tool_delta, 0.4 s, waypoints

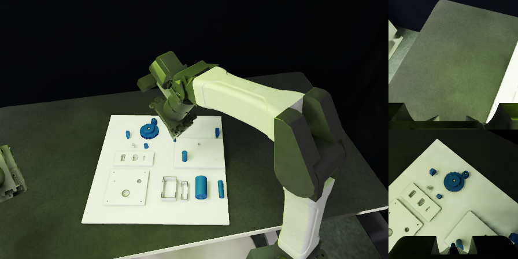R -48 575 469, -32 88 35, 75 1 66, 10. L -391 542 282, -32 76 57, 87 0 49, 42. Camera 703, 0 76 65, 100 0 0

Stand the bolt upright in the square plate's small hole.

R487417510509486479490 L500500500500500500501
